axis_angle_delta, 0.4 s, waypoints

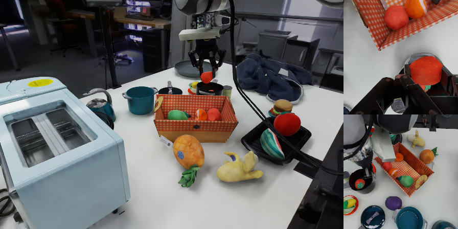R 676 -213 160, -14 -3 -99, 95 29 -15, 45. Camera 242 447 454, 59 -62 -52, -73 -69 0

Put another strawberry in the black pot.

position: 1.8 -4.0 -3.8; rotation: 0.07 -0.66 -0.75 9.4; gripper: 0.5
